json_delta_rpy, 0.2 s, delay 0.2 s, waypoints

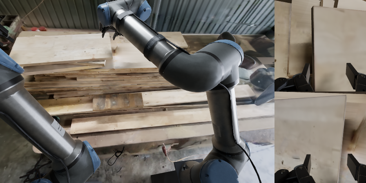R 746 99 374, 10 36 -93, 18 -92 -34, 61. L 691 624 367, 19 -32 -93, 8 -94 34, 62. Camera 25 43 849, 55 -13 -82, -10 -99 9

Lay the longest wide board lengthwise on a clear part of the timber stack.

{"right": {"position": {"x": 4.3, "y": 6.2, "z": -23.5}, "rotation": {"roll": -0.1, "pitch": -0.9, "yaw": 0.2}}, "left": {"position": {"x": 7.6, "y": -5.2, "z": -24.5}, "rotation": {"roll": 0.3, "pitch": -0.2, "yaw": 0.4}, "grip": 0.70}}
